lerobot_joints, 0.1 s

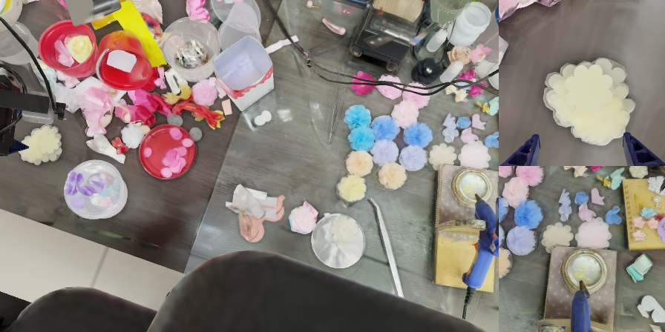R joints 3 -61 -19 -140 -62 84 -72, 343 -321 233, 56 14 -82, 27 -96 2, 103. L joints 12 84 -8 -103 83 60 154, 239 457 73, 5 -12 -99, -96 -28 -1, 52. Camera 141 21 869, 20 7 -98, 32 -95 0
{"right_j1.pos": 3.1, "right_j2.pos": -61.0, "right_j3.pos": -18.8, "right_j4.pos": -139.9, "right_j5.pos": -61.8, "right_j6.pos": 83.8, "right_j7.pos": -71.6, "right_grip.pos": 100, "left_j1.pos": 12.0, "left_j2.pos": 83.8, "left_j3.pos": -7.8, "left_j4.pos": -103.4, "left_j5.pos": 82.8, "left_j6.pos": 59.7, "left_j7.pos": 154.3, "left_grip.pos": 51}

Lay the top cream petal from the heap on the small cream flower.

{"right_j1.pos": 3.1, "right_j2.pos": -61.0, "right_j3.pos": -18.8, "right_j4.pos": -139.9, "right_j5.pos": -61.8, "right_j6.pos": 83.8, "right_j7.pos": -71.6, "right_grip.pos": 100, "left_j1.pos": 7.2, "left_j2.pos": 88.3, "left_j3.pos": -16.7, "left_j4.pos": -102.5, "left_j5.pos": 85.1, "left_j6.pos": 55.1, "left_j7.pos": 154.4, "left_grip.pos": 51}
